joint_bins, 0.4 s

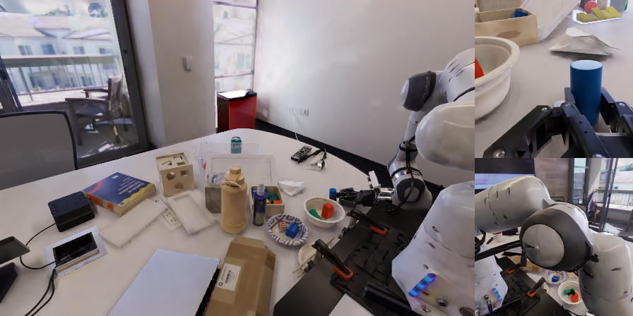R joints -65 72 -7 -98 84 96 11, 370 -345 24, 86 47 -22, 46 -88 -6, 30. Camera 50 533 655, 65 -60 -47, -67 -74 2

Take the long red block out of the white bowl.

127 128 129 128 127 127 128 18
